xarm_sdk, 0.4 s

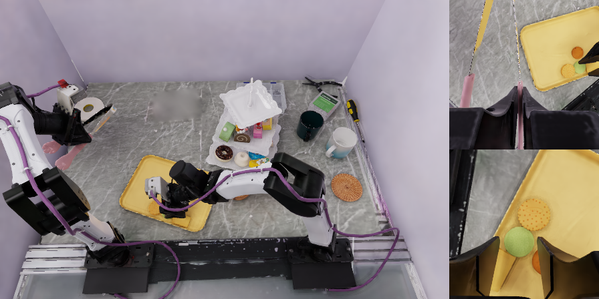R 138 173 50, -10 79 -60, 99 13 1, 51. L 279 376 257, 46 -52 -72, -60 -78 18, 5. Camera -192 7 941, 52 -3 -85, -3 -100 2
right.set_servo_cartesian([138.4, 173.0, 50.3, 178.9, -53.2, 98.5])
right.set_gripper_position(484)
left.set_servo_cartesian([278.6, 375.9, 257.0, 166.3, -42.3, -28.2])
left.set_gripper_position(49)

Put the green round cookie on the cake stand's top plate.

right.set_servo_cartesian([139.6, 172.7, 21.1, 179.9, -51.7, 97.7])
right.set_gripper_position(492)
left.set_servo_cartesian([278.7, 376.0, 257.1, 166.4, -42.4, -28.3])
left.set_gripper_position(0)
